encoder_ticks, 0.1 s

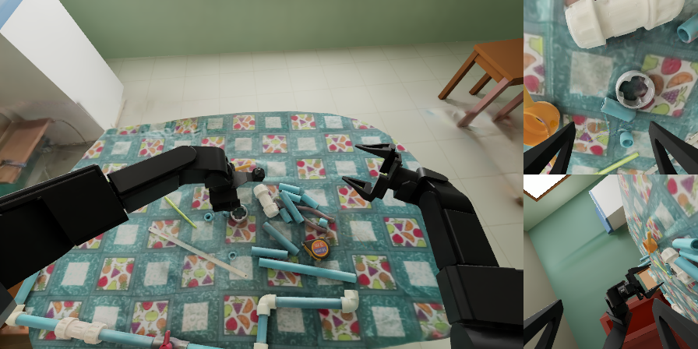R joints -6 16 -5 -76 -113 -24 68, 532 -193 164, 47 88 -7, -49 19 -85, 88. L joints 38 -29 -70 79 37 -29 -68, 490 127 72, 3 -5 -100, -98 -18 -3, 71. Torso joints 0. Base. Camera 219 21 654, 50 2 -86, 0 -100 -3
1984,2231,1992,1183,761,1773,2820,88,2481,1718,1251,2952,2464,1714,1278,71,0,0,0,2048

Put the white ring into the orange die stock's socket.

1984,2231,1992,1183,761,1773,2820,88,2494,1743,1206,2952,2446,1656,1275,71,0,0,0,2048
